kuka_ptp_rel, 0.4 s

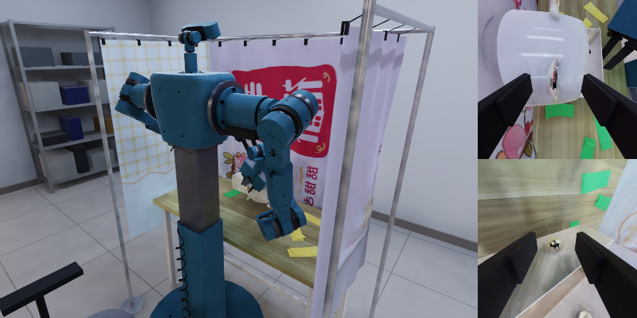R joints 109 -95 30 111 16 -87 72, 306 -8 149, 23 56 -80, -1 82 57, 44. L joints 33 94 -51 -88 -58 103 25, 461 82 283, 0 -53 -85, -100 -1 0, 58. Camera -692 -782 750, 72 60 -34, 64 -77 0

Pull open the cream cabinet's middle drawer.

R: PTP_REL {A1 -0.58, A2 0.44, A3 0.00, A4 -1.07, A5 -0.33, A6 2.36, A7 -0.52}
R: GRIP(43.4)
L: PTP_REL {A1 0.15, A2 -0.56, A3 1.70, A4 0.43, A5 -0.42, A6 -1.93, A7 -0.04}
L: GRIP(57.7)
